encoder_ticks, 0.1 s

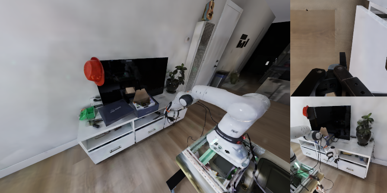R joints 0 97 -11 -70 43 174 48, 553 -156 248, 12 -8 -99, 99 4 12, 55. Camera -24 638 1242, 73 -42 -54, -49 -87 2
2043,3155,1924,1247,2535,4024,2595,55

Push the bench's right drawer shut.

2036,3177,1920,1294,2529,4014,2603,55
